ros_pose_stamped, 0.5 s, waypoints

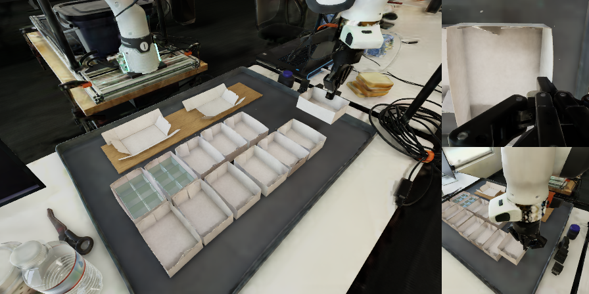R 712 283 103, 2 1 -100, 1 100 2, 2. Camera 919 -362 469, -52 47 -72, 66 75 1
pose: {position: {x: 0.7124, y: 0.2825, z: 0.1031}, orientation: {x: 0.005, y: 1.000, z: 0.008, w: 0.009}}
gripper: {position: 0.0021}

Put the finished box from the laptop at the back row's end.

pose: {position: {x: 0.7216, y: 0.2778, z: 0.0298}, orientation: {x: 0.002, y: 1.000, z: 0.006, w: -0.002}}
gripper: {position: 0.0000}
